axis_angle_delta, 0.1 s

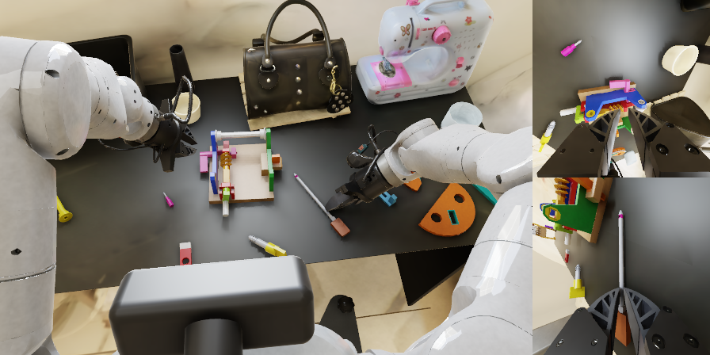R 401 -209 16, -12 70 -71, 35 -64 -69, 6. L 526 98 128, 28 -39 -88, 96 1 30, 22. Camera 0 -27 856, 51 -4 -86, -7 -100 0

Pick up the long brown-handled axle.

right position: 0.0 0.0 0.0; rotation: 0.99 -0.10 0.01 0.5; gripper: 2.1
left position: 0.0 0.0 0.0; gripper: 2.2
